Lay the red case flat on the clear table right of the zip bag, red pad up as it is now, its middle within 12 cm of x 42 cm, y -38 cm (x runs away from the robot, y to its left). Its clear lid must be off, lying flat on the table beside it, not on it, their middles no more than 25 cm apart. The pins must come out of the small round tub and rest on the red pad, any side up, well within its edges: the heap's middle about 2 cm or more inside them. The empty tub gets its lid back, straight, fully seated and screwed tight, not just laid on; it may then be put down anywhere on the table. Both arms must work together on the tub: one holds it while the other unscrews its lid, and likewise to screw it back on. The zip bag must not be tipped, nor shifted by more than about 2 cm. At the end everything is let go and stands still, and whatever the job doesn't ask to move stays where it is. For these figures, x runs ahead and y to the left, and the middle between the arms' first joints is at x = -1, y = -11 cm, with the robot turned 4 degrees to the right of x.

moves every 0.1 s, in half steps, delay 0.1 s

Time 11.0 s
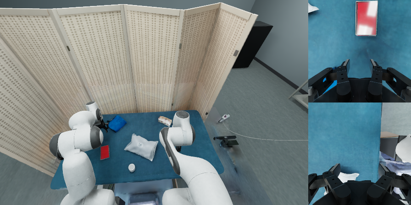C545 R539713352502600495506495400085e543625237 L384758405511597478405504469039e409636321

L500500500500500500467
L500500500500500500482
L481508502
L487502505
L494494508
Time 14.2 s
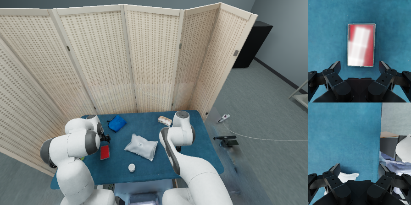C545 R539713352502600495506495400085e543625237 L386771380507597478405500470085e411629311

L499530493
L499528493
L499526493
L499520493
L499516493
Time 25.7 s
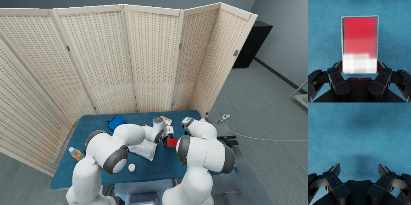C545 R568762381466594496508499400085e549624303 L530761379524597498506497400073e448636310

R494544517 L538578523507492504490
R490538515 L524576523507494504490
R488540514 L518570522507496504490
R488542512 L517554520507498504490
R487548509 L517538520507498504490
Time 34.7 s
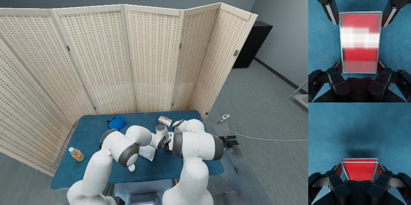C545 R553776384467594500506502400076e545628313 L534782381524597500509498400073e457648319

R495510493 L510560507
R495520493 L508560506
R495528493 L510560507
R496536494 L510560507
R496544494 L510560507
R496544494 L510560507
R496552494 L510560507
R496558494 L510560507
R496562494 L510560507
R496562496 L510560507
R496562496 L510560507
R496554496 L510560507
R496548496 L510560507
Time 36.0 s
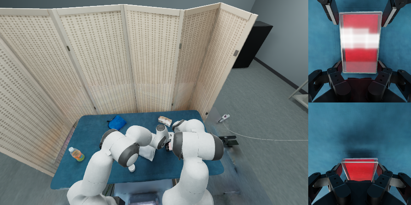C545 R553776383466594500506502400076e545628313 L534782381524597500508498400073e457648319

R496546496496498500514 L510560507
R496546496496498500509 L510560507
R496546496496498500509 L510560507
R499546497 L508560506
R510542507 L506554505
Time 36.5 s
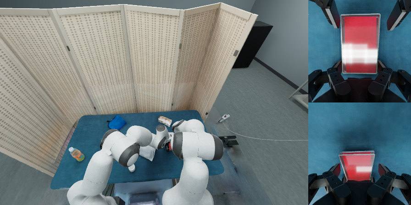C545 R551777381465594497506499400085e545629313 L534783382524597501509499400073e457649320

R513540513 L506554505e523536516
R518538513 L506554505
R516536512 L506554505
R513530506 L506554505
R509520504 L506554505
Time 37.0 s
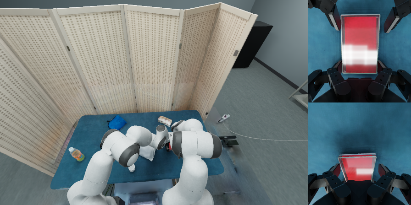C545 R552780383466594498506500400085e545630316 L534783382524597501509498400073e457649320

R508512502 L506554505
R507506499 L504554504
R506500496 L504554504
R503498495 L504554504
R500496496 L504554504
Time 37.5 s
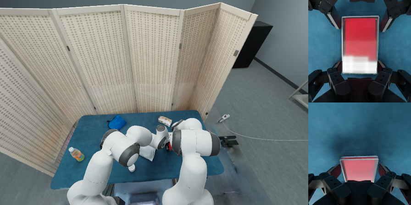C545 R553782383466594498507500400085e545632318 L534783382524597501509499400073e457649320

R500496496 L504554504
R500496496 L504554504
R496496494 L504554504
R496496496 L504554504
R493494496 L504554504
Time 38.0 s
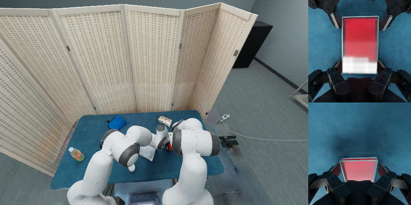C545 R554782383467594498506500400085e545632318 L534783382524597501509499400073e457649320

R495494497 L504554504
R496492500497496501500 L504554504
R495490502495494502500 L504554504
R495490502495494502500 L504554504
R496490503495496502500 L504554504
R498490504 L504554504
R498490504 L504554504
R500492504 L504554504
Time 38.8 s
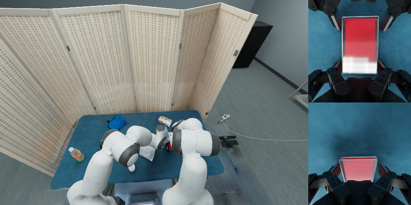C545 R553782383466594496508499400085e546632318 L534783382524597501509499400073e457649320

R501494503 L504554504
R502496501 L504554504
L504554504
L504554504
L504554504
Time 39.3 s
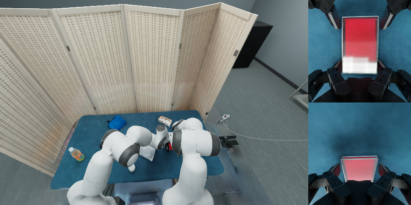C545 R553781384466594495508497400085e546632318 L534783382524597501509499400073e457649320

L504554504
L504554504
L504554504
L504554504
L504554504
R501502498 L504554504
R501506498 L504554504
R501506498 L504554504
R501504498 L504554504
R501506498 L504554504
R501506498 L504554504
R501506498 L504554504
R501504498 L504554504
R500504500 L504554504
R500504500 L504554504
R500504500 L504554504
R499504502 L504554504
R501504503 L504554504
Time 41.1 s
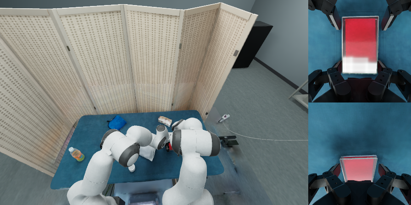C545 R553781383466594494508497400085e545632318 L534783382524597501509499400073e457649320

R501502503 L504554504
R501502503 L504554504
R500502504 L504554504
R500502504 L504554504
L504554504
L504554504
L504554504
L504554504
L504554504
L504554504
L504554504
R501500503502500501460 L504554504
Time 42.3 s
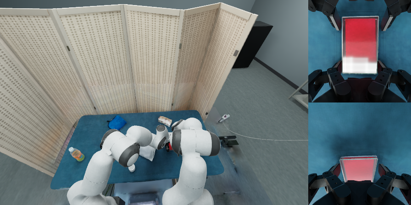C545 R553782383466594495508497400085e545632318 L534783382524597501509499400073e457649320

R502500501502500501460 L504554504
R502500501500500500460 L504554504
R501500498500500500460 L504554504
R501500498500500500460 L504554504
R501500498500500500460 L504554504
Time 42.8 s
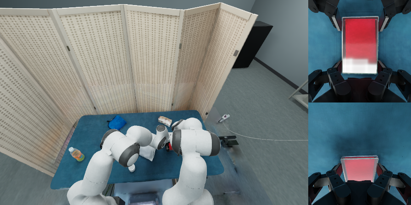C545 R553782384466594495508498400075e545632318 L534783382524597501509499400073e457649320

L504554504
L504554504
L504554504
L504554504
R499494497 L504554504
R499488497 L504554504
R499482497 L504554504
R499474497 L504554504
R499468497 L504554504
R497462496 L504554504
R497462496 L504554504
R497462496 L504554504
R497462496 L504554504
R497462496 L504554504
R497464496 L504554504
R497468496 L504554504
R497474496 L504554504
R500484496 L504554504
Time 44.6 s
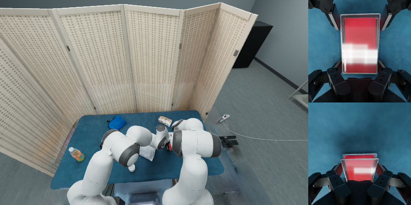C545 R553778384466594495509498400075e545631316 L534783382524597501510498401073e457649320

R502496496 L504554504
R500504496 L503554504
R500508496 L501554503
R500508496 L498554504
R500510496 L498554504
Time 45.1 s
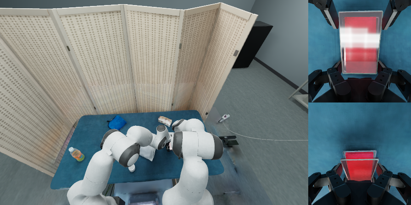C545 R553776384466594496508499400075e545629314 L535783382525597501510499401073e457649320

R500510496 L500534500
R500510496 L499516497
R500510496 L499506497
R500510496 L499496497
R500508496 L499496497502500505514
R499508497 L499494497502500505512
R499508497 L496486498502500505512
R501508498 L494476499502500505507
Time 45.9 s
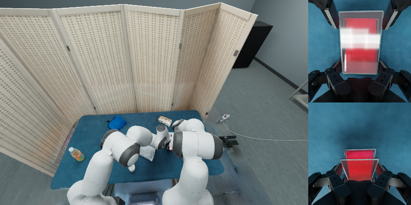C545 R553776383466594495507497400075e545629314 L535784381524597501510498400085e457649320

R499506506 L487454498
R497504510 L480436499
R504490515 L468408497
R512474521502496501490 L457388497
R513468524 L456390494
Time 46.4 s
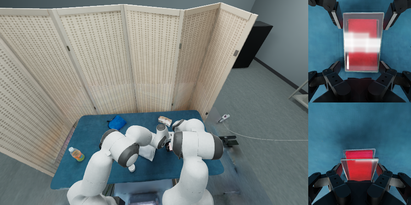C545 R553776382466594495507497400075e546629314 L534780382524597500510498400085e456646318

R512464553501500507490 L447388485
R508464580503500513490 L443392476
R505468585502502514490 L447408472
R505484598501502516490 L443414467502502505500
R503500606500502518490 L441418462502502505500
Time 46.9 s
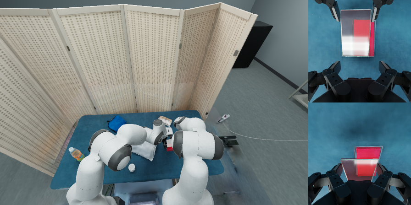C545 R553770390462592495509498400075e546630315 L526765382523597502511499401085e448636311

R500512609502502519490 L440422459500502504500
R494538611502502519490 L429426454501502507500
R492558607504502520490 L421428448501502507500
R492562592504502520490 L427436448502502505500
R495554569504500515490 L421444443501502507500
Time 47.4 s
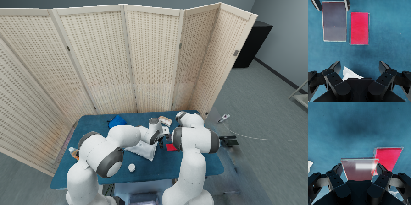C545 R553775405454589494508497400075e548638325 L515755377520598501511499401085e441628302

R498538550505498512490 L415452438501502507500
R498520539508498511490 L424458442501502507500
R495508533508500511490 L420464440501502507500
R496502531509500509490 L416468436501500507500
R497502530509500509490 L424472442502500505500
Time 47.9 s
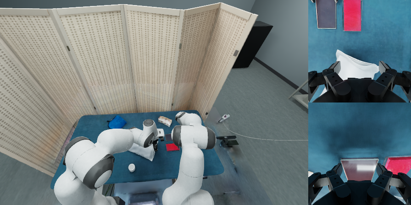C545 R553781407453588492508496400075e549644332 L503752368516599500510498401085e434623293

R497504530509500509490 L418474440503500508500
R497508530509500509490 L415474438503502508500
R498508530509498509490 L425474445504502506500
R498508530509498509490 L418474444504502506500
R499508529510500507490 L413474441503502508500
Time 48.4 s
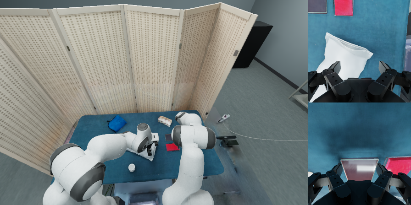C545 R553782407453588493508496400075e550644332 L492752360513599499510498401085e429620284

R497508528508500506490 L422474446503500508500
R497506528508500506514 L418474444505502509500
R497506528508500506510 L413474441505502509500
R497506528508500506510 L421474448505502509500
R497506528508500506500 L416478445505502509500
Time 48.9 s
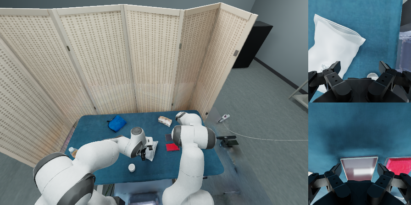C545 R553782408452588493508496400082e550645332 L480751351509600498511497401085e423618274

R500504527508500506500 L412482443506502510500
R504502520505500503500 L420484449505502509500
R503490513 L417494448505502509500
R502480505 L415502447505504509500
R500476500 L425504454505504507500
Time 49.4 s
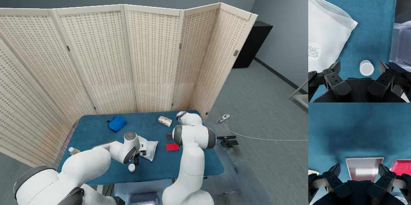C545 R553782411450587496508500400085e552646333 L466753342504600497511497401085e418618264

R505452498500500509500 L432520457505502507500
R510432494499500515500 L443530465506502505500
R515418492497500519500 L451538473509502504500
R513426491499500515500 L466526483507504504500
R510430489498498513500 L477528493505504503500
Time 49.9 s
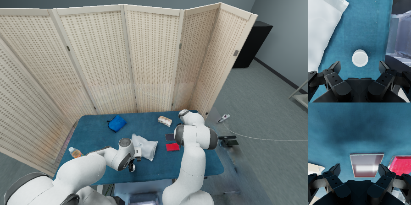C545 R555777413445584496508500400085e553646333 L457759335501600497511497401085e416618260

R503436486498498513500 L487526500505504503500
R496442485497498510500 L491530505505502503500
R497446483497498510500 L493532505
R497450483498498508500 L494530504
R499452484498498508500 L496526504
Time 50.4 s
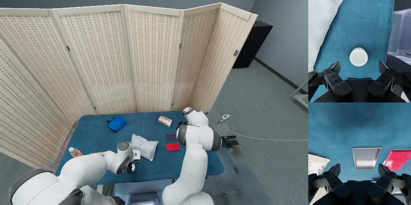C545 R557769413439579496508500400085e556644331 L455764334501600499511499401085e418618264

R499454484499498506500 L496522504
R499456484499498506500 L496520504
R497456483499498506500 L496520504
R495460482 L497514505
R493466483 L498508504
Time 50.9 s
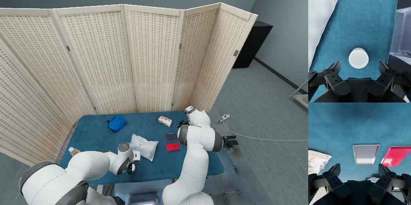C545 R558766414437578495508501400085e557644330 L454768334501600498511498401085e420617269

R493470483 L498502504
R491474482 L499498506
R491474482 L499498506
R491474482 L499498506
R493476483 L500498504
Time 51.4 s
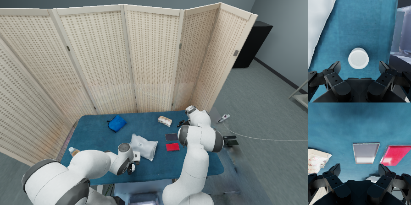C545 R558765413436577495509501400085e558643329 L454769334500600499510499400085e421617271

R495482484
R498492486
R500500487
R502504492
R504506497
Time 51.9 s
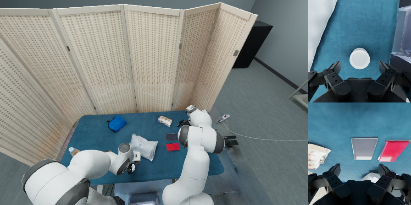C545 R557762411435576495509501400085e557641328 L454768334500600500510500401085e421617271

R504506500
R505504503
R505504503
R504504504
R503504504
R502504505
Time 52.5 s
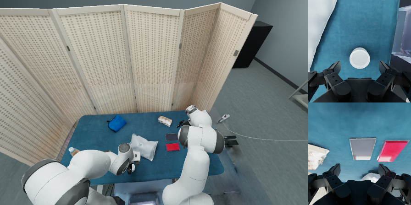C545 R557762411436576495509500400085e557641327 L454769334500600500510500401085e421617271

R502504505
R502502505
R500502504
R500502504
R500502504
R498502504
R498502504
R498502504 L500510500
R499502502 L500520500
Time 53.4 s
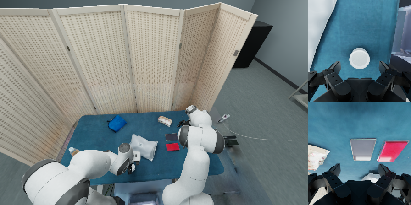C545 R557762411436577495509500400085e557641327 L454769334500600500510500401085e421617271

L501526498
L501532498
R502504501 L503532499
R502504501 L503532499
R502504501 L504532502
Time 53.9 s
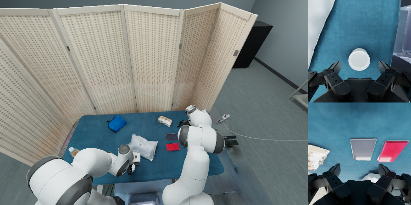C545 R557762411436577495509500400085e557641327 L454771334500600501510501401085e422618274

L504530502
L503524504
L503516504
L504512506
L505508509
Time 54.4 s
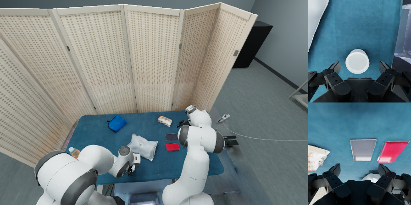C545 R557762411436577495509500400085e557641328 L454775333500600501510501400085e424618279

L505506509
L505506509
L505506509
L503506508
L502504505
L501504503
hold
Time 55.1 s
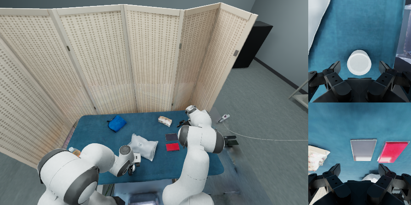C545 R557762412436577495509500400085e557642328 L455775334500600500510500401085e425619281

hold
hold
hold
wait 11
L498496499500502500460
L498496499500502500460
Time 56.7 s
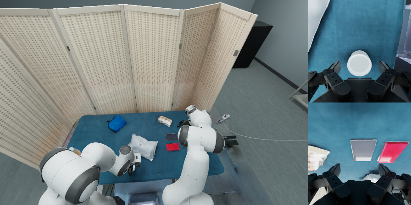C545 R557762412436577495509500400085e557642328 L455776334500600500510500401083e426619282

L498496499500502500460
L499498497500502500460
L499498497500502500460
L498500495498502499460
L498500495498502499460
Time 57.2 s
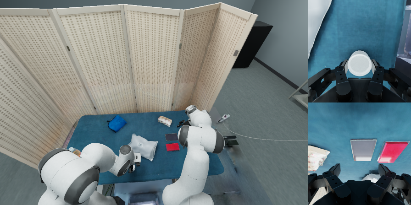C545 R557762412436577495509500400085e557642328 L455775334500600500510500400051e425619281

L497500496500500500460
hold
hold
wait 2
L504476506
L508452511
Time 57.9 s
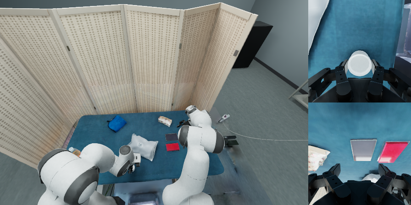C545 R557762412436577495509500400085e557642328 L454775334500600500509500400051e425618280

L515424519
L522404527500500496490
L527394531
L523418525
L531426527501500489490
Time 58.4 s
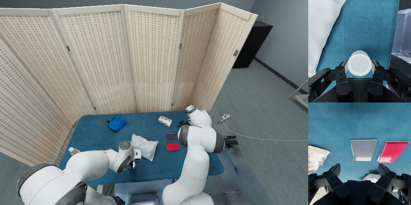C545 R557762412436577495509500400085e557642328 L456761337501600500510500401051e418618266

L539432528499500484490
L548428535499502479490
L539444530499502484490
L550446534500502478490
L560450536501502471490
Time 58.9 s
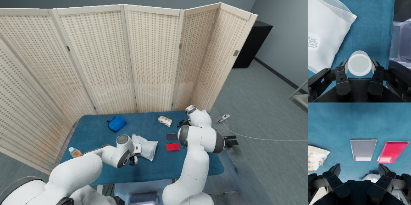C545 R557762411436577495509500400085e557642328 L463749342511599502510501401051e411618258

L565452539500502469490
R495484484499500506500 L574454545501502462490
R490470466497500510500 L580458551502500459490
R490468466499500511500 L565470545503500468490
R488458456501502512500 L555484543503500475490
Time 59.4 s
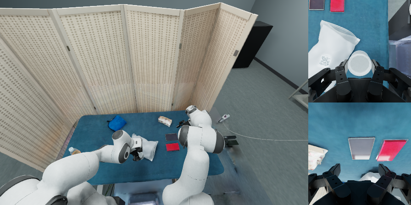C545 R556761409434575492510498400085e557641327 L475740347536593503509499400051e406619259

R487450449503502513500 L549492540503500479490
R485442441503502517500 L550498543504500478490
R482438437503504517500 L549502546502498479490
R482436437504504520500 L549504549503498479490e542492563
R481438439504504520500 L548506553503498481490e551492563
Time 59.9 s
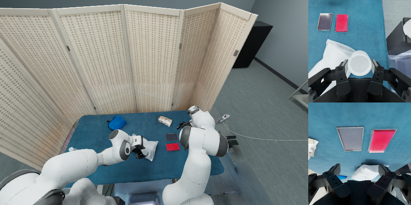C545 R554754401429570490511497401085e557636322 L483736349551586504509499400051e404619263

R479440438504504520500 L547508554504498482490
R479442438505506518500 L547510554504500482490
R478442440505506518500 L547510554503500481490
R476442439504506520500 L548510553503500481490
R474442440504506520500 L550508552503500481490
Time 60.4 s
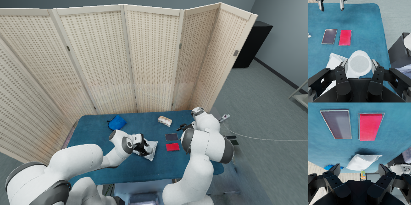C545 R551745390423562490511497401085e557631314 L491734353565575505509499400051e407618269

R476442441504506520500 L550508552503500481490
R467442437504506524500 L557508553502500479490
R459440430505504527500 L561508557503500475490
R453440428504506529500 L563510558504500473490
R445456439504506529500 L574510563504500469490
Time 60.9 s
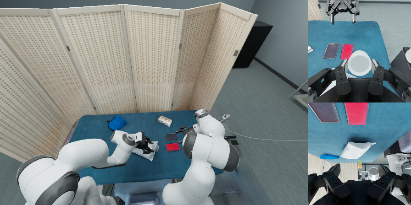C545 R546736379415551489512497401085e557626306 L501731357579561506509499400051e412618276

R443470452503506526500 L577512565504500469490
R452484467503506521500 L566518561503500475490
R452498481504506515500 L559526556504498484490
R451504491504506511500 L551532550503498490490
R451506496503504508500 L549532542502500492490
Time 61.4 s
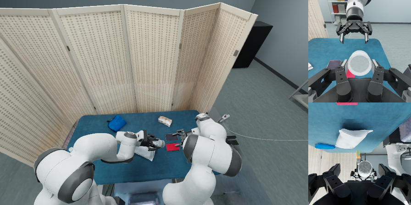C545 R537733371408538489511498401085e556624302 L513727364591541508509499400051e422619283

R453508499502504505500 L542530536501500494490
R461508503 L534532535502500496490
R467510504 L529532532501500498490
R471512506504504500500 L525532530503500499490
R473512505504504500500 L526532528501500498490
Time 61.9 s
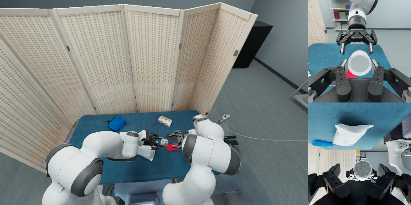C545 R531733370407535489511498401085e555625303 L519727366593535508509499400051e428620287

R473514505504504500500 L526532528
R475514505504506500500 L525534526500500500490
R481514506504506500500 L521534526
R486512506505506498500 L516534521
R489510508504504497500 L512534521
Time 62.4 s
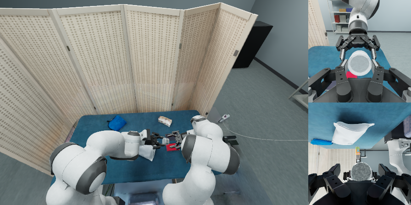C545 R528734369406533489511498401085e554625303 L521727367594532508509499400051e430621288

R491510509504504497500 L511532519
R491508509504504497500 L511532519
R493510510504504497500 L511532519
R492508507 L510532516
R494504504 L507530512
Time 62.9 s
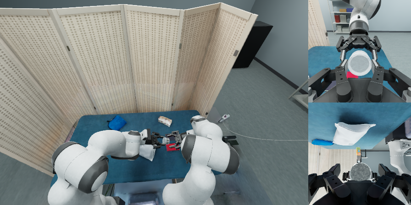C545 R527735370407534490510499401085e554625303 L522728369594533508509499400051e432621290

R497502501 L504524506
L502512501
hold
L497492496
L497490496
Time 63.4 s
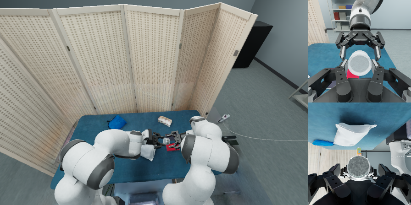C545 R526735371407534491510500400085e554625303 L523733370593535508509499400051e436623292

L495490497
L496490496
L496490496
L496490496
L496492496
L496496496
L494500495
